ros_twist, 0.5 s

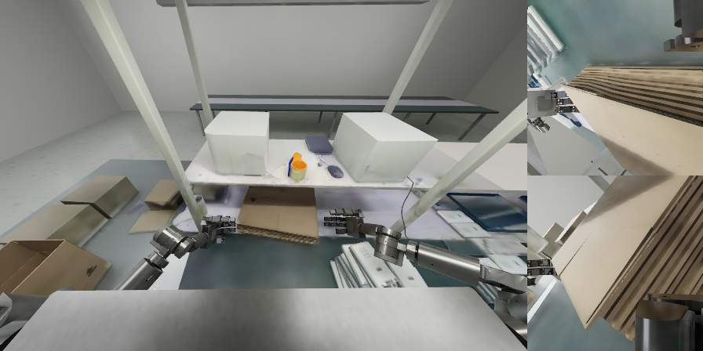R 508 -369 147, 31 95 -3, -8 5 100, 121, tips -60 -30 152, -100 -165 147, -77 -188 143, -6 -90 64. L 456 157 168, 24 -97 6, 22 -1 -98, 128, tips -62 47 147, -94 191 126, -73 218 120, -11 105 32. Base. Camera 56 1 860, 76 0 -65, -1 -100 0

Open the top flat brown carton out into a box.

right_twist: {linear: {x: 0.000, y: 0.000, z: 0.000}, angular: {x: 0.00, y: 0.00, z: 0.00}}
right_gripper: {position: 0.124}
right_thumb: {thumb_x: 0.000, thumb_y: 0.000, thumb_z: 0.000}
right_index: {index_x: 0.000, index_y: 0.000, index_z: 0.000}
right_middle: {middle_x: 0.000, middle_y: 0.000, middle_z: 0.000}
right_ring: {ring_x: 0.000, ring_y: 0.000, ring_z: 0.000}
left_twist: {linear: {x: -0.014, y: -0.055, z: 0.000}, angular: {x: 0.00, y: -0.01, z: 0.00}}
left_gripper: {position: 0.128}
left_thumb: {thumb_x: 0.000, thumb_y: 0.000, thumb_z: 0.000}
left_index: {index_x: 0.000, index_y: 0.000, index_z: 0.000}
left_middle: {middle_x: 0.000, middle_y: 0.000, middle_z: 0.000}
left_ring: {ring_x: 0.000, ring_y: 0.000, ring_z: 0.000}
cmd_vel: {linear: {x: 0.000, y: 0.000}, angular: {z: 0.000}}
